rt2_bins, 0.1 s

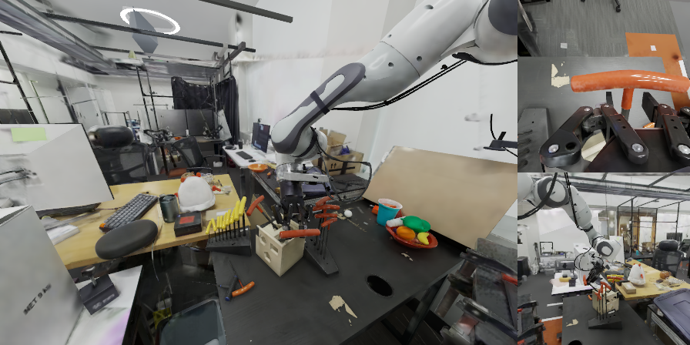R 551 186 215, -50 36 -79, 40 90 16, 40. Camera 324 529 564, 71 -61 -35, -65 -76 1

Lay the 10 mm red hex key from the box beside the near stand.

0 128 128 128 128 128 128 136
